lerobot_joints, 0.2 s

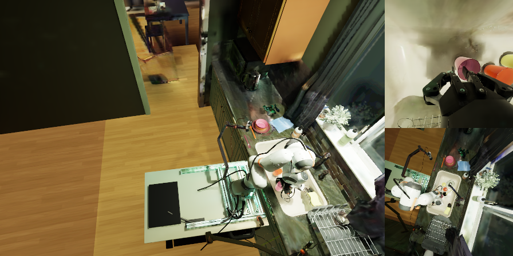R joints -5 27 4 -152 22 173 -27, 357 -17 -131, -10 7 -99, -5 100 8, 30. Camera -558 -589 1702, 7 60 -80, 99 -12 0
{"j1.pos": -4.8, "j2.pos": 27.1, "j3.pos": 3.6, "j4.pos": -152.1, "j5.pos": 21.8, "j6.pos": 173.5, "j7.pos": -27.4, "grip.pos": 35}

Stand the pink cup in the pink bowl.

{"j1.pos": -3.7, "j2.pos": 28.1, "j3.pos": 2.6, "j4.pos": -151.3, "j5.pos": 20.6, "j6.pos": 173.3, "j7.pos": -25.9, "grip.pos": 32}
